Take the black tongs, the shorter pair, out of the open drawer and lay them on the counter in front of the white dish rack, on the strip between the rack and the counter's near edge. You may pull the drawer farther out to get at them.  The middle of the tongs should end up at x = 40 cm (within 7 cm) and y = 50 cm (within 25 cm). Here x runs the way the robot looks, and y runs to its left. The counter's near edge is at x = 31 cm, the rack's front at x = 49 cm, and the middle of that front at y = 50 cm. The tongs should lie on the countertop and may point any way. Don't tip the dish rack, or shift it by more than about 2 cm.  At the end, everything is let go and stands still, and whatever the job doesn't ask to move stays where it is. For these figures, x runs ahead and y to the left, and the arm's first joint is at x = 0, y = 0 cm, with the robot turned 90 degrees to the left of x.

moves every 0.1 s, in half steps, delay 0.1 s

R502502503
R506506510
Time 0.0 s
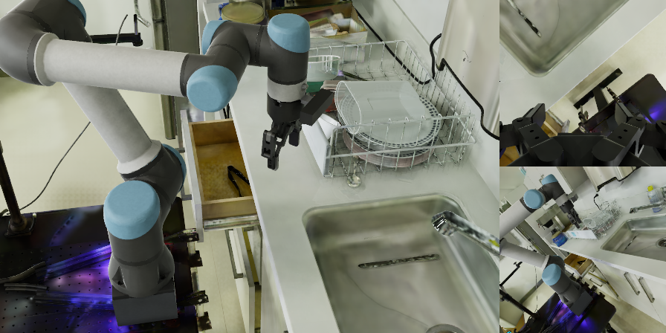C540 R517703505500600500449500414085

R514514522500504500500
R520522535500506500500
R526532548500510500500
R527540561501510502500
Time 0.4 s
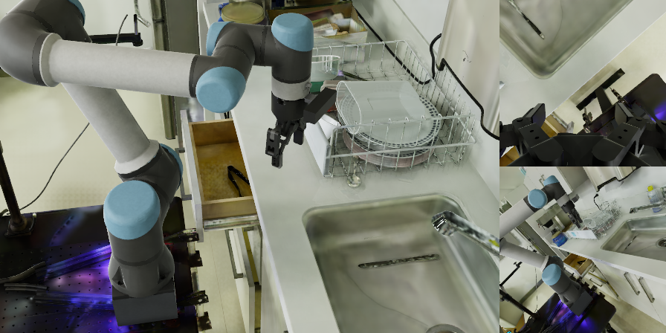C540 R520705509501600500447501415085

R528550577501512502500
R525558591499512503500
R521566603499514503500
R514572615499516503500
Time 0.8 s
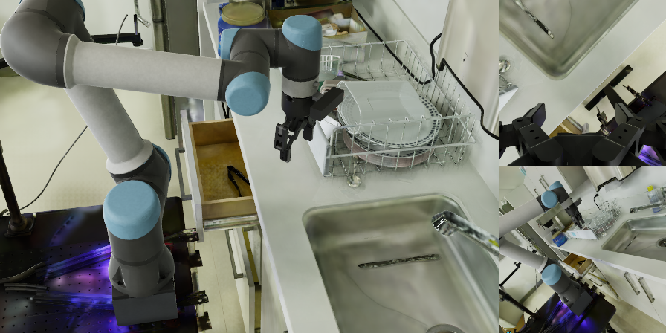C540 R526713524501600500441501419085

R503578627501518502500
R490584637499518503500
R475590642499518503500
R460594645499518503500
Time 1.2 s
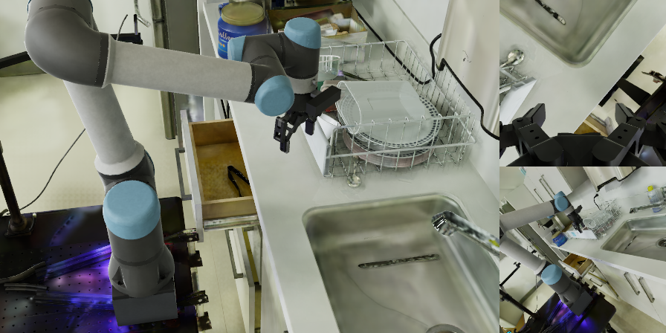C540 R527727547501600500432501427085

R443596645498518501500
R430598642498518501500
R415600638499518503500
R403600626499516503500
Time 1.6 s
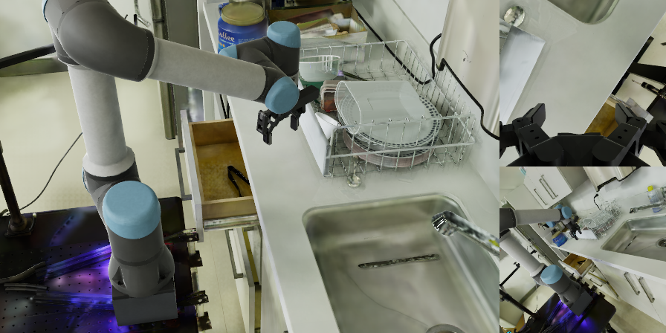C540 R518743574501600500424501435085

R392598617499516503500
R386594604498516501500
R384588589498516501500
R384584574498514501500
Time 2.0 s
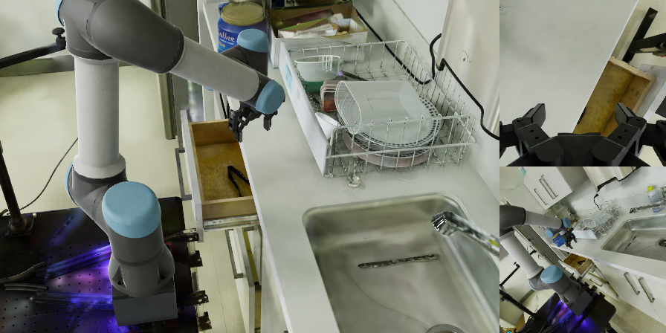C540 R499759596501600501418501443085

R388576560498512501500
R397570547498512501500
R408560535498510501500
R425550524498508501500
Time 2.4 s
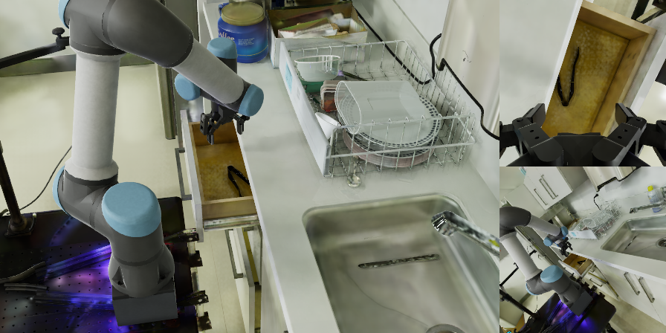C540 R480772608501600501413501450085

R442538513
R464526504
R482514497
R491508494
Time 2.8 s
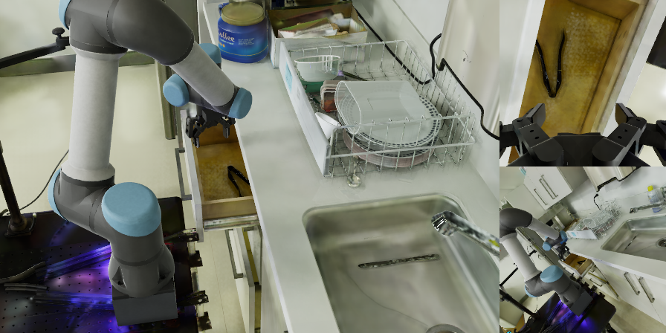C540 R471777612501600501412501452085

R494506494
R496506493
R496506493
R496506493
R498504497
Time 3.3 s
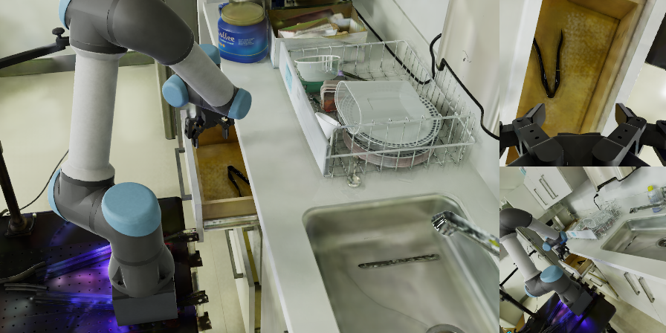C540 R471778611500600500412501452085

hold
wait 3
R502510496500504500485
R504520495500508500485
R507526493500510500485
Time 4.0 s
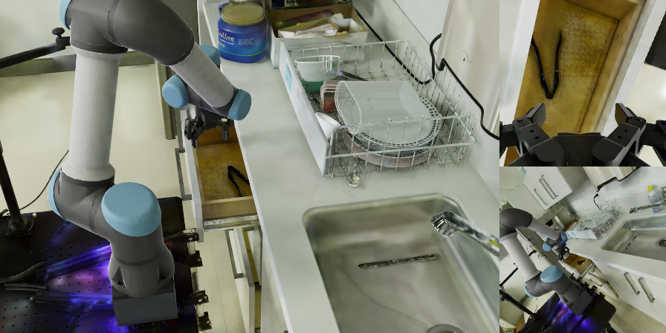C540 R471779611500600500411500454078

R507526493500510500500
R509524492500510500500
R507524493500510500500
R510524494500508500500
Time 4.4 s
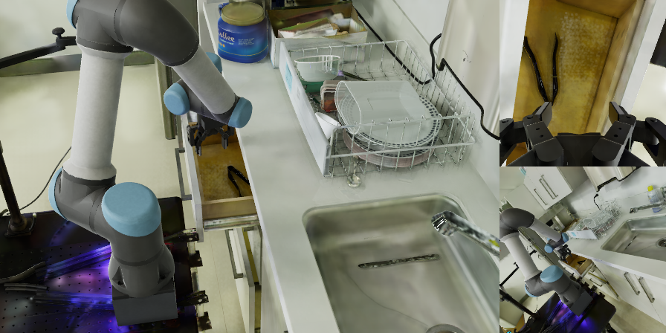C540 R472784610500600500409500459070

R510526494500506500500
R510526494
R507526493
R507526493
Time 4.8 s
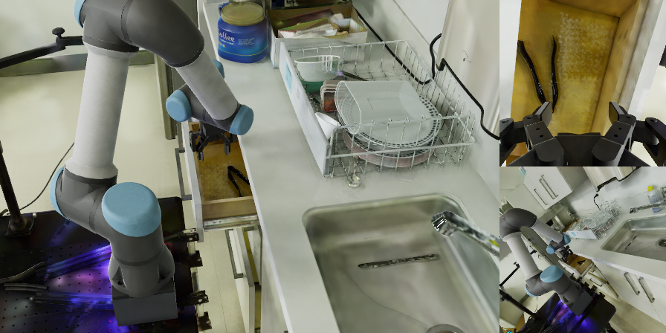C540 R473788608500600500407500462070

R510526494
R504516495
R498506497
R492500498
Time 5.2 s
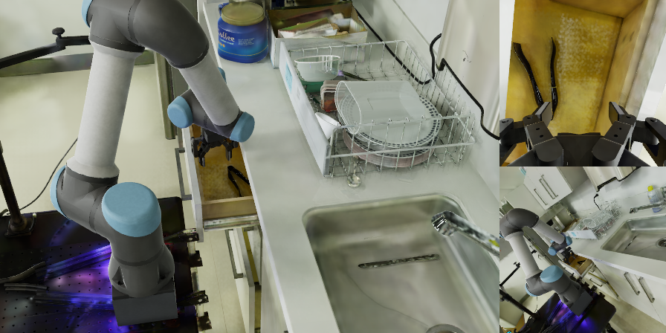C540 R474792607500600500407500462070

R493498500
R493498500
R490496499
R488496500
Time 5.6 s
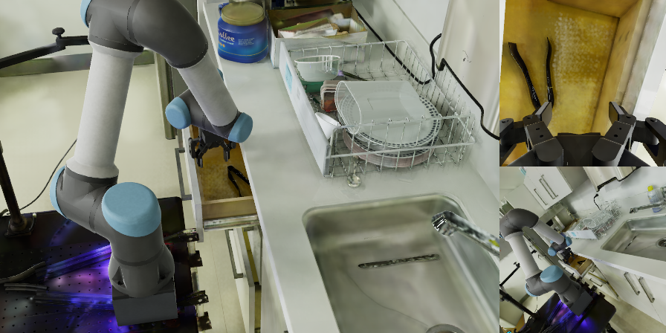C540 R472793607500600499407500462070

R486496500
R483496499
R477496498
R472496497
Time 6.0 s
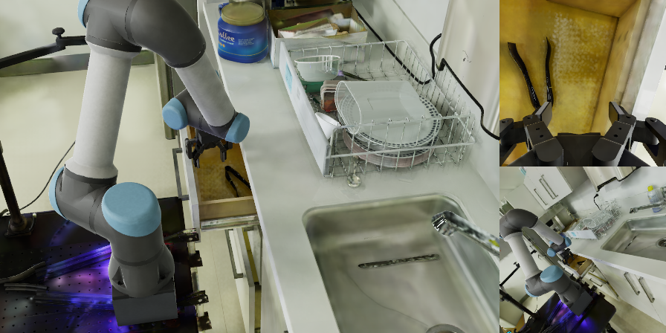C540 R469793606500600499407500462070

R469496496
R467496497
R467496497
R490498499501500497460
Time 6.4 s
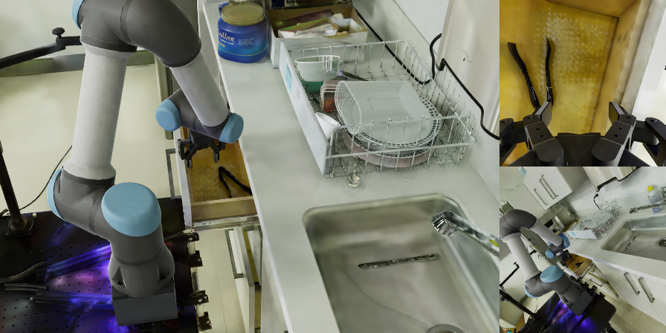C540 R464793605500600499407500462070

R510502501501500494460
R528504503503500493460
R529506505505500492473
R531506504503500493489
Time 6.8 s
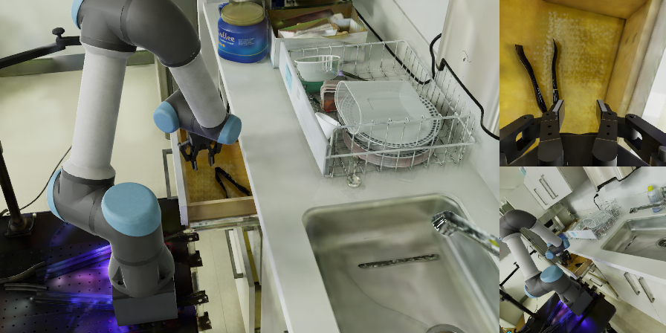C540 R465793605503600500407503462035

R528508503502500492500
R528506503502500492500
R529506505502500492500
R530508502502500492500
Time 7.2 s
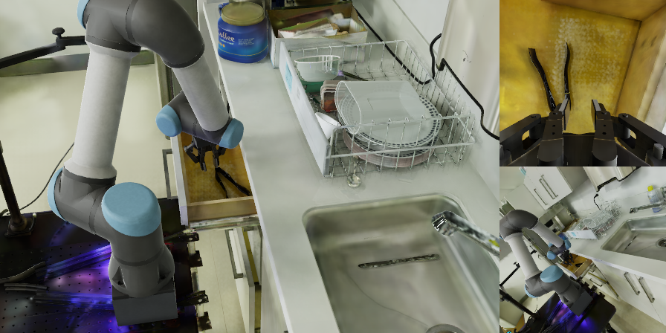C540 R470795606508600501408508462028

R530508502502500492500
R521504503501500494500
R517506501501500494500
R518508503503500493500
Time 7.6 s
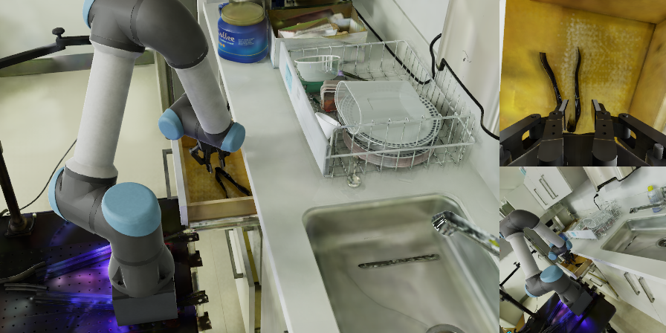C540 R474796606512599502408512463028

R520508501502500492500
R517508501502500492500
R513510499502500492500
R513512501502500492500
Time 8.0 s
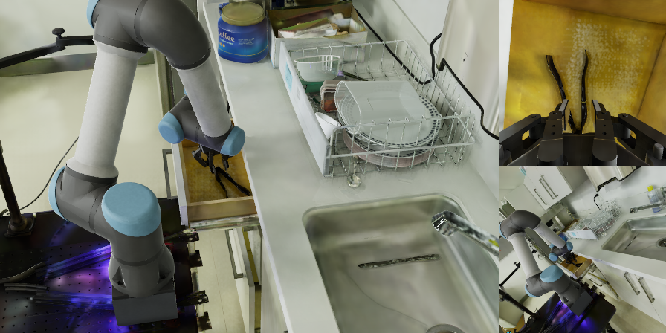C540 R477798606517598503409517463028

R510510501500500493500
R506510501
R503508501502500496500
R503508501
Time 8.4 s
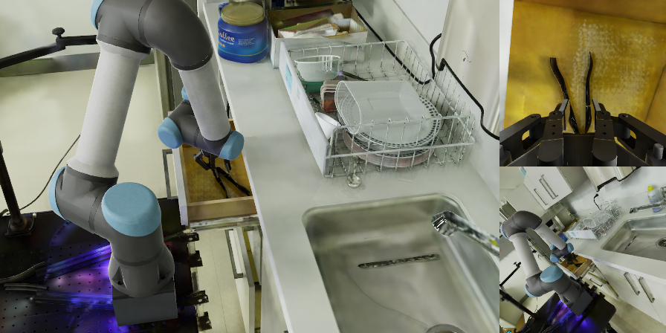C540 R479800606521598503409521463028

R502508499502500496500
R502508499
R502506499500500496500
R503504501
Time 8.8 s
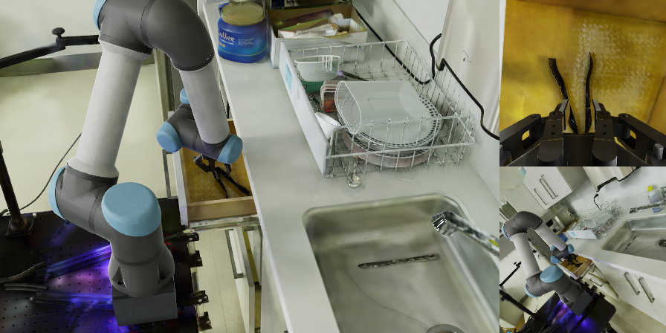C540 R479801605523597504410523463028

R503504501
R502504503
R502504503
R502504503
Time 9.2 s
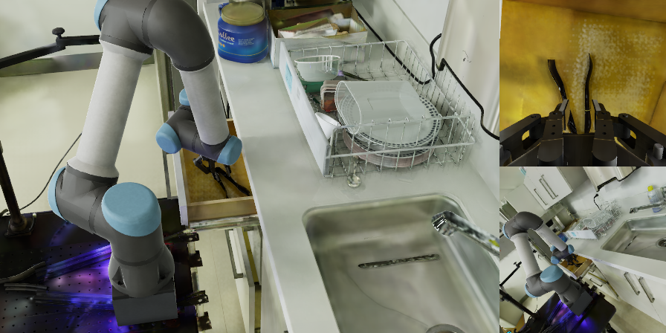C540 R479802605524597503410523463028

R504504502
R503504501
R503504501
R503504501
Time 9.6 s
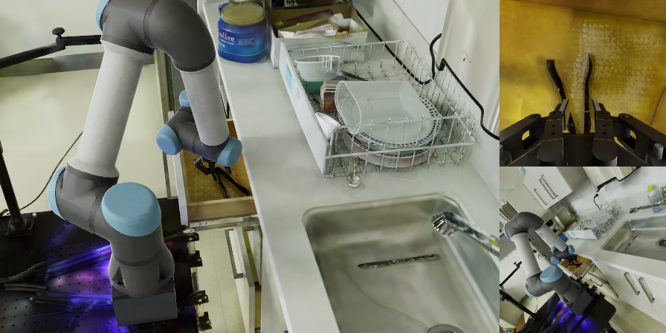C540 R479803605524597503410523463028

R503504501
R503504501
hold
hold
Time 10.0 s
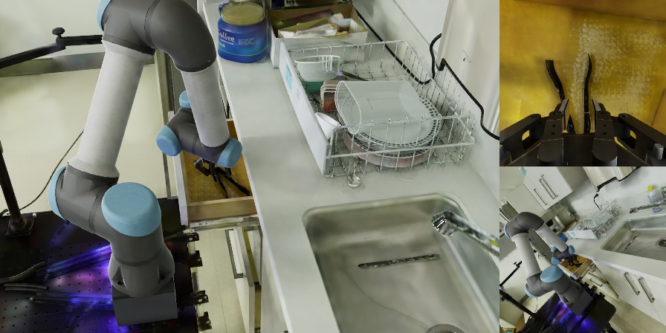C540 R479804605524597503410523463028

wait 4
R499512498500498504500
R497522499500498507500
R497520499
R497516499
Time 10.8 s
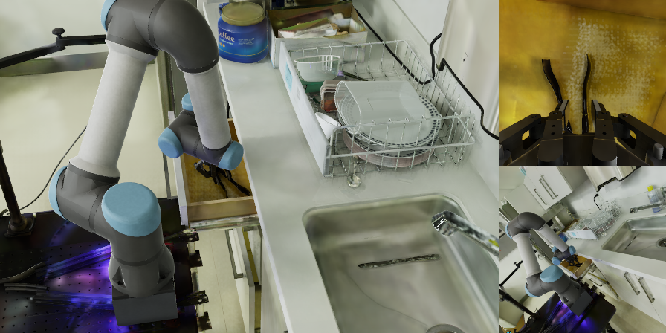C540 R479807604521598504410521462028

R499516498499500503500
R499518498
R500516500
R501516502
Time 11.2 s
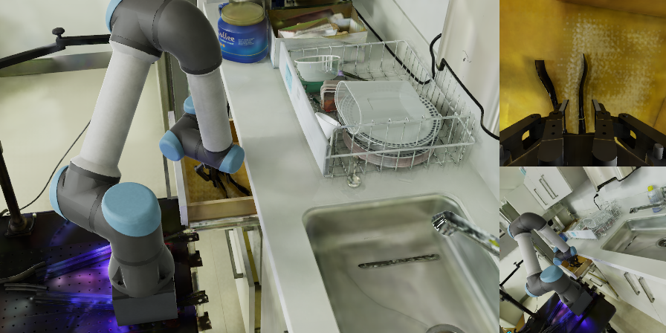C540 R479809604519598503409519462028

R501516502
R501512502
R501510502
R502510503
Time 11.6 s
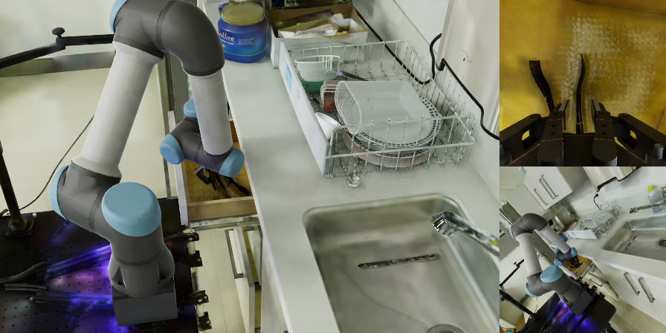C540 R478812604519598503409519462028

R502512503
R502510503
R502508503
R502502503
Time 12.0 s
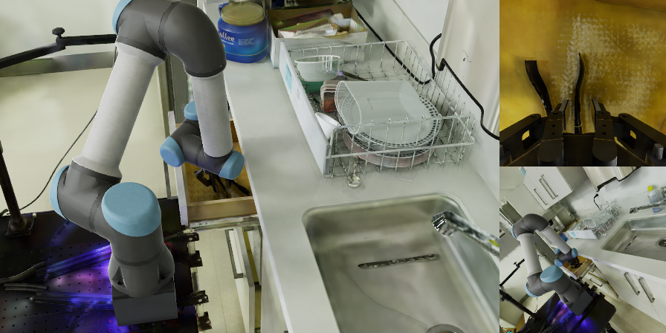C540 R478814604519598503409519462028

hold
hold
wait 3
R501498502501500502472
R501498502501500502472
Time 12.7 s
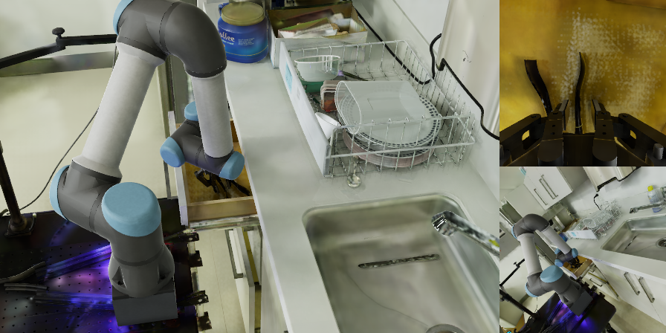C540 R479815604519598503409519462028

R500498500500500500472
R500498500500500500487
R500500500500500500493
R498500501500500500493
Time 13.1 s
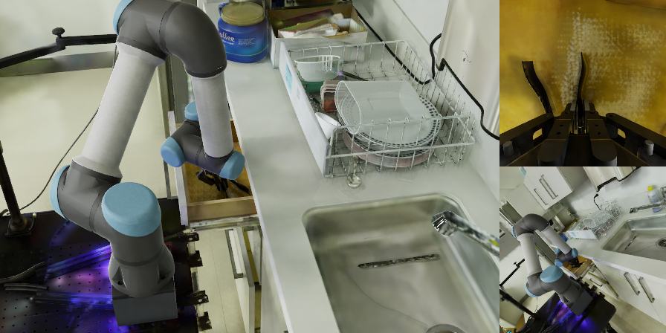C540 R479815604519598504409519462007

R500500500500500500493
hold
hold
hold
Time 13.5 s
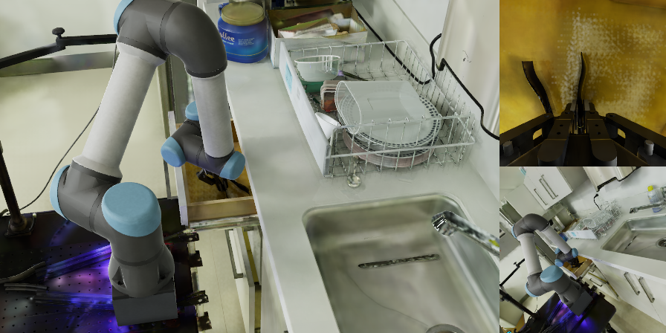C540 R479815604519598504409519462007

hold
hold
R498498501
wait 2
R500496500
R500492500
R499490498500514500493
R496492498500526500493
R496492498500536500493
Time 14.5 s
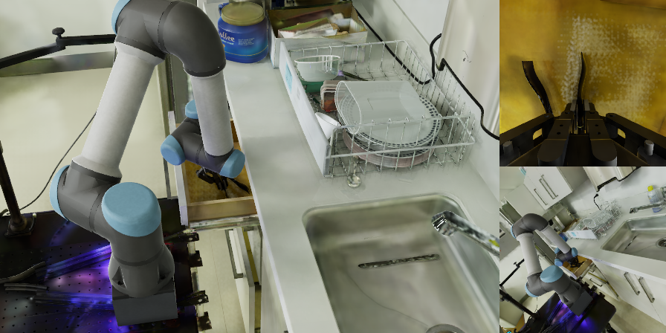C540 R479813604519598503408519467007

R497492499500536500493
R497490499500536500493
R496492500500536500493
R498494501500522500493
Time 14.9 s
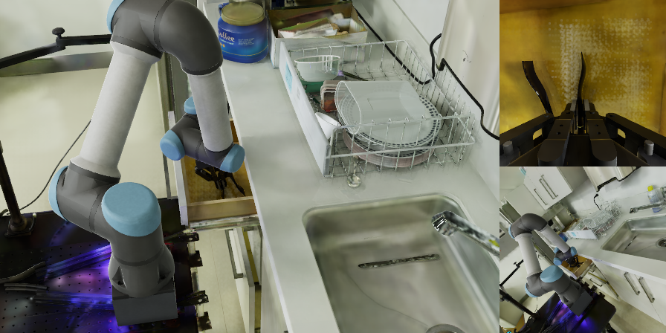C540 R478812604519598498402518489007

R499496503500510500493
hold
hold
hold
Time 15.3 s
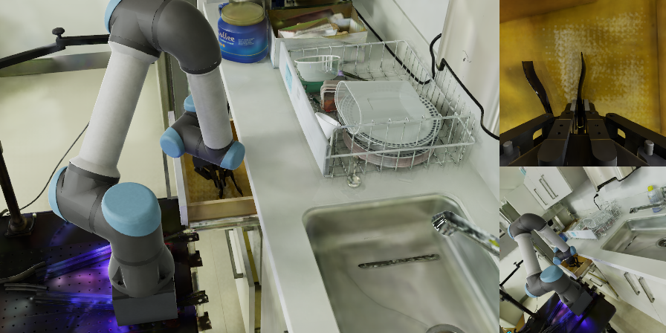C540 R478812604519598497402518496007

hold
R501488502
R500456507
R499410513
R494370513
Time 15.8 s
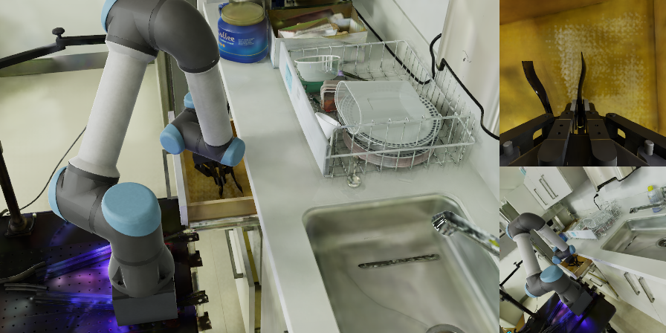C540 R478807604518598497402518496007

R488346508
R482342497
R478352488
R478380483
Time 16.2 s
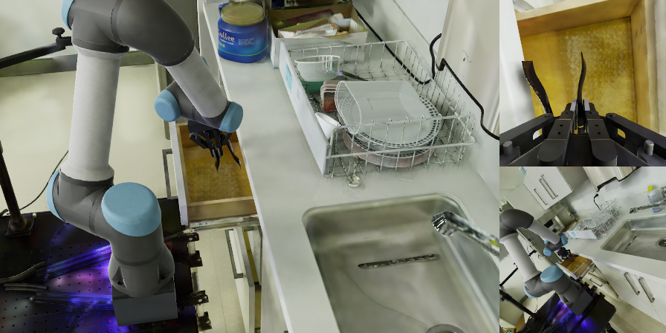C540 R475780605518598497402518495007

R484422486
R493466493
R499492498
hold
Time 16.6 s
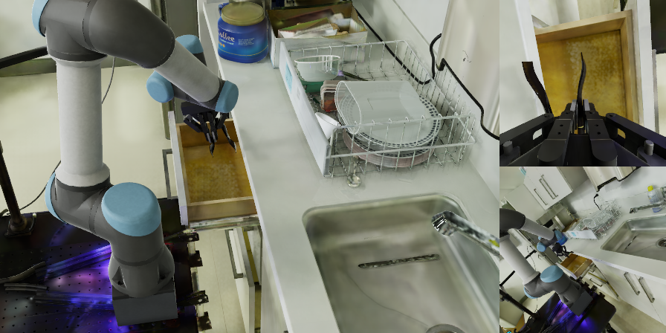C540 R473767603519598497402518496007

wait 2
R519502507499500503493
R573506525499500513493
R639512539500500522493
R688516538503500527493
